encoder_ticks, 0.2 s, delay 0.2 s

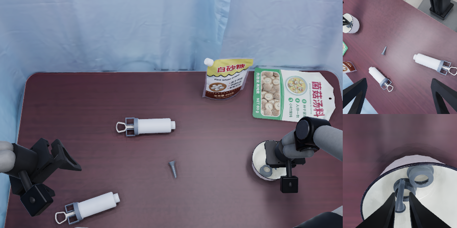R joints -57 49 -91 -77 -70 -37 -21, 341 -281 51, -1 -1 -100, -1 100 -1, 17. L joints -60 109 -69 -121 -4 -64 -48, 214 248 355, -10 -55 -83, -56 72 -41, 78. Camera 20 24 1166, 39 0 -92, 0 -100 0
1398,2611,1007,1172,1250,1626,1809,17,1363,3283,1268,675,2000,1320,1505,78

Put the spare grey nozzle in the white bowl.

1352,2635,995,1125,1270,1606,1796,18,1363,3283,1268,675,2000,1320,1505,78
